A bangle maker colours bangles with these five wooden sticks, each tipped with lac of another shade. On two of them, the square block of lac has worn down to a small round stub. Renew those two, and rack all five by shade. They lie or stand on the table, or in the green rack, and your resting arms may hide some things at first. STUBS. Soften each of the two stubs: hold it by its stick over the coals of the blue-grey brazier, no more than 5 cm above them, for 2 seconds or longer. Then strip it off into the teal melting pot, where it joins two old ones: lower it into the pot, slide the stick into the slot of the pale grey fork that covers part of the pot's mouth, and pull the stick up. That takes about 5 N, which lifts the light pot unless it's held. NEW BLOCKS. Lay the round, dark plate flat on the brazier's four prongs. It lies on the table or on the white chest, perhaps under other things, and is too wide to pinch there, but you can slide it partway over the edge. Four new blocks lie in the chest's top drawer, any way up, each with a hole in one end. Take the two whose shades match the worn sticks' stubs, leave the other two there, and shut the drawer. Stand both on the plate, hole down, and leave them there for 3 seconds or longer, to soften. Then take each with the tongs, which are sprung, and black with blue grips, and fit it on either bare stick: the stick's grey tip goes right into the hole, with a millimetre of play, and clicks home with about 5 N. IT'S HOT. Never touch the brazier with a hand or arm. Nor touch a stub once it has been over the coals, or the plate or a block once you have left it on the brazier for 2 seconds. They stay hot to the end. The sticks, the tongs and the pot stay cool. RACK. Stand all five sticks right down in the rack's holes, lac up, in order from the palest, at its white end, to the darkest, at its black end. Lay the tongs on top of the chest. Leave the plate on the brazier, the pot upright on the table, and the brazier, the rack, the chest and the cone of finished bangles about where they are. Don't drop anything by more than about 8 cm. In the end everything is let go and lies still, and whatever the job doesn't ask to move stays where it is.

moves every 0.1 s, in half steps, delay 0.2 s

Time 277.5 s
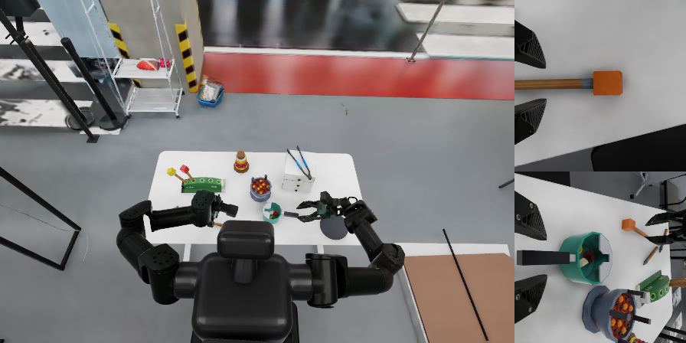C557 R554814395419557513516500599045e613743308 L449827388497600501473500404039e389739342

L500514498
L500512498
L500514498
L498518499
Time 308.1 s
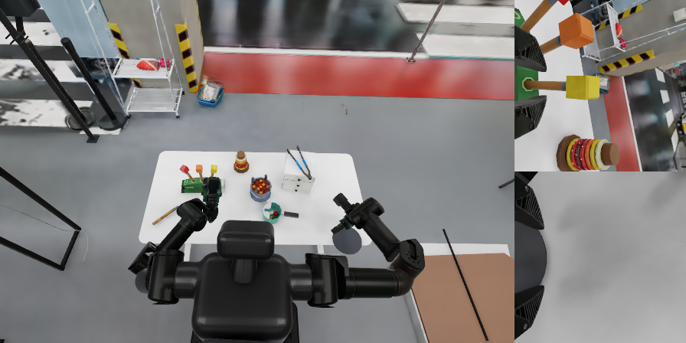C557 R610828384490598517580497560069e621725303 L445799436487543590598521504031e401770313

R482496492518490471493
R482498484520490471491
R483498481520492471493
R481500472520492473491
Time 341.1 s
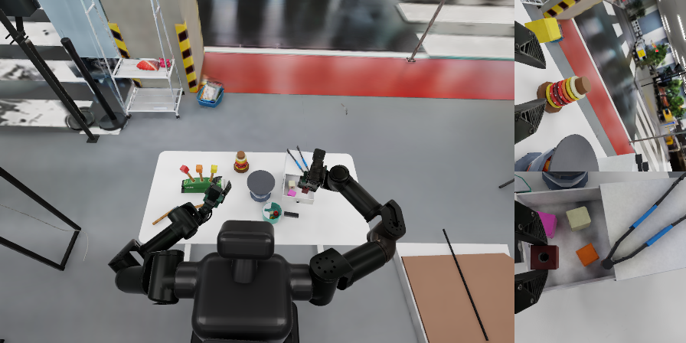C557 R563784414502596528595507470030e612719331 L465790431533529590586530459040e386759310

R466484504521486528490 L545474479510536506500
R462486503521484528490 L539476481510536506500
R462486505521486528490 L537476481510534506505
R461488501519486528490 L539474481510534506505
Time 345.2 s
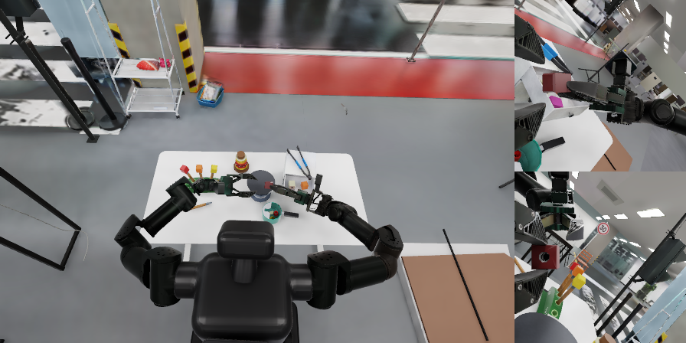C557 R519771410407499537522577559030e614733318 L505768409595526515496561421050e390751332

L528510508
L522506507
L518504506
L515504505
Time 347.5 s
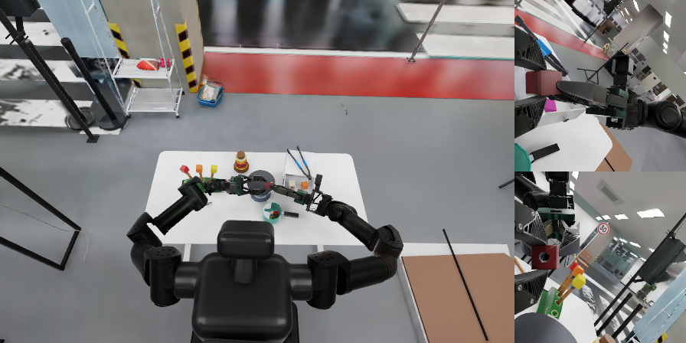C557 R519771410407499537522577559036e614733318 L516771411596525515497561421030e398754336

hold
hold
hold
hold
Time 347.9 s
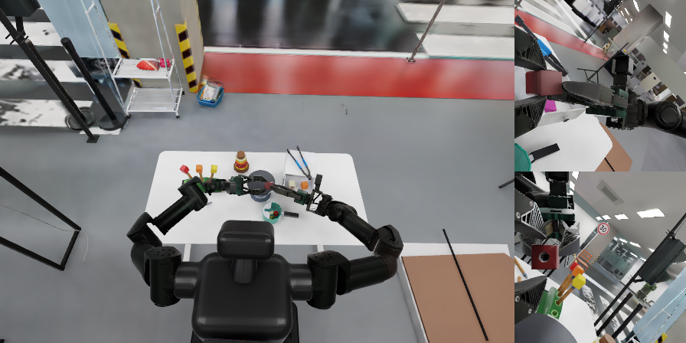C557 R519771410407499537522577559047e614733317 L516771411596525515497561421030e398754336

R519500492 L489498498
R540500485 L481496496
R547504481 L475494498
R545506481 L476492495
R526506488 L480498503505504511490
R509506496 L483504508509506521490
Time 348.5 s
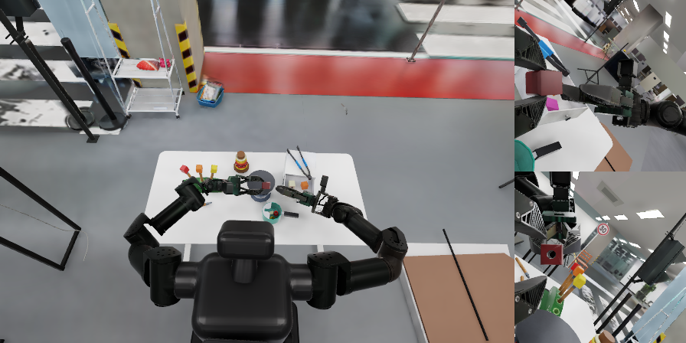C557 R526771408407498537522577560047e616731315 L513771410596525515497561421030e396753335

R500504498 L486502518514508525490
R500504498 L488506517515510531490
L489508523516508533490
L495506522515508531490
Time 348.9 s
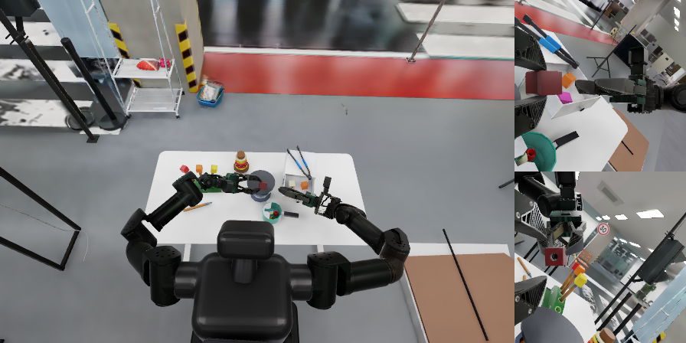C557 R528771407407498537522577559047e617730314 L509773412591539513482565426030e394749338

L498508519515508531490
L497508521515508531490
L498508519513510532490
L497510523513508532490
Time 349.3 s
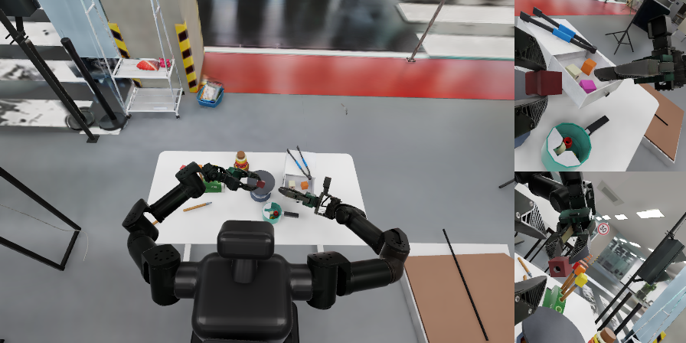C557 R528771407407499537522577559047e617730314 L507776416580559514462566435030e396744344

L497510523513506532490
L497510521514508534490
L499510521516508533490
L499510521515506531490
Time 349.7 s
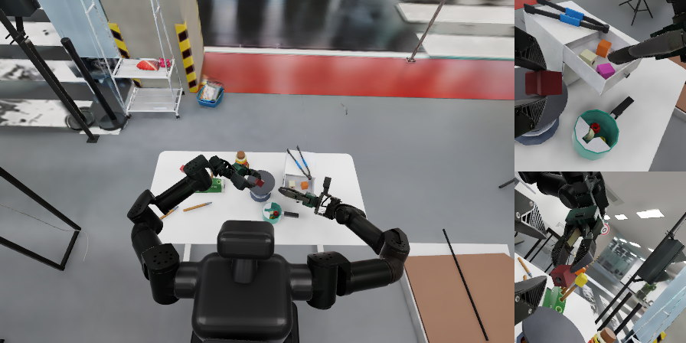C557 R528771407407499537522577559047e617730314 L506779420564575516443561444030e401738351

L498510519513508532490
L498510519514508534490
L498510519514506534490
L498510517514506534490
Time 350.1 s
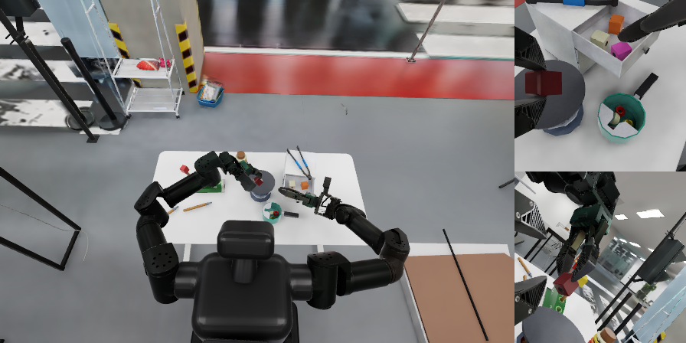C557 R528771407407499537522577559047e617730314 L504781424546586522427550454030e407734356

L496512517514506534490
L498512517513506532490
L498512517513506532490
L496512517516506533490
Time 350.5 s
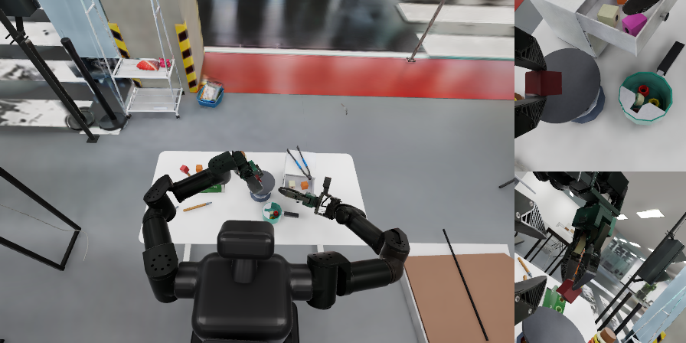C557 R528771407407499537522577559047e617730314 L503784427525592530414535462030e415729361

L495514515516506533490
L496514511513506530490
L497510507507504521490
L497508505506502517490
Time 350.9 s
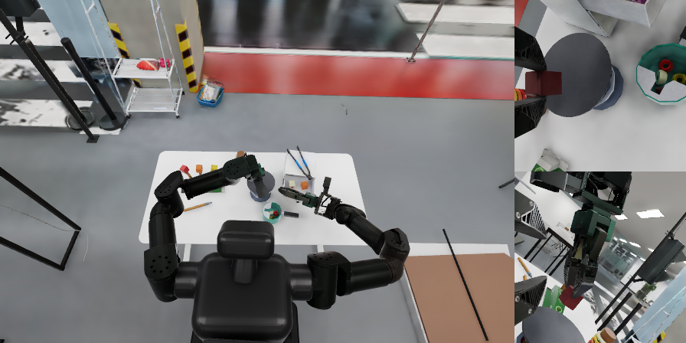C557 R528771407407499537522577559047e617730314 L502787431504592539407518469030e423726364

L496510509508502519490
L497512507508504519490
L497510505507502515490
L497510503505502513490
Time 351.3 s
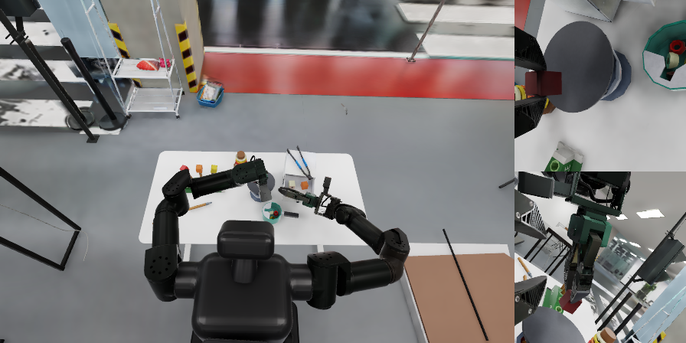C557 R528771407407499537522577559047e617730314 L502789432493589545404507472030e429725365

L499506502502502508490
hold
hold
hold
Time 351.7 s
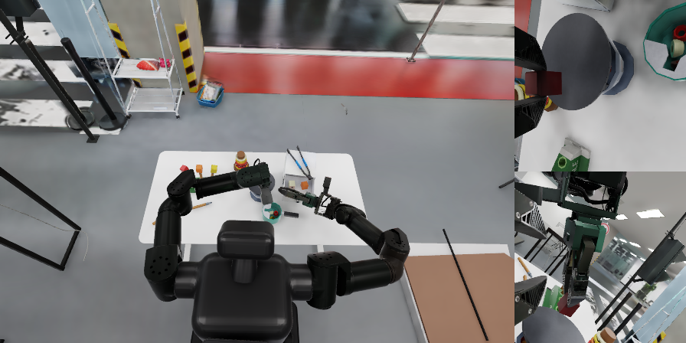C557 R528771407407499537522577559047e617730314 L501791432488587547403501474030e432725365

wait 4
L500510500498498500490
L500522500494498499490
L500530500491500498490
L498530500493500497490
L498522500
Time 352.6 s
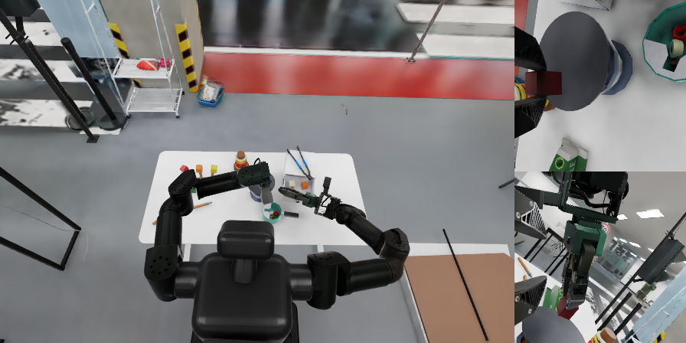C557 R528771407407499537522577559047e617730314 L501793433488588545404500473030e433725365

L500518498
L501516498
L501516498
L500510500500500500517
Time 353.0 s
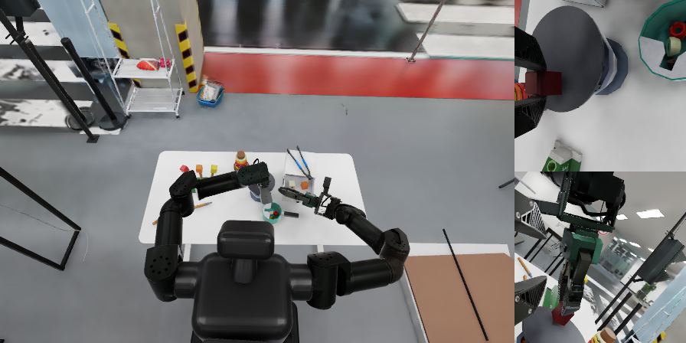C557 R528771407407499537522577559047e617730314 L501797433488590543404500473030e433726365

L500504500500500500517
L500504498498500500515
L500502498500500500506
hold
